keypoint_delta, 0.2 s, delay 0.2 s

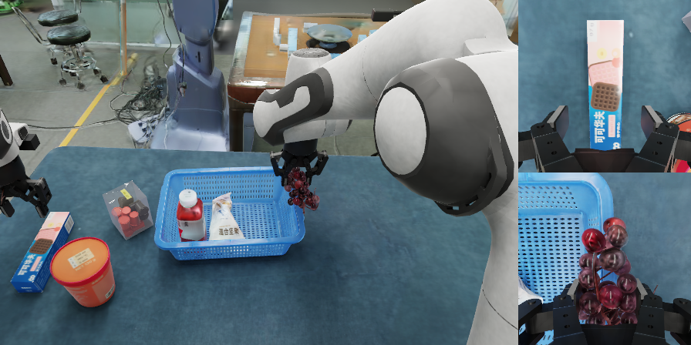R 100 618 673, 0 100 0, 100 0 6, 43. L -508 617 564, 0 100 -1, 100 0 -1, 66. Camera 771, 1 66 75, 100 -2 0

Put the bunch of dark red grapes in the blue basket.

R436501503540500502461500497 L500500500504500500495500500
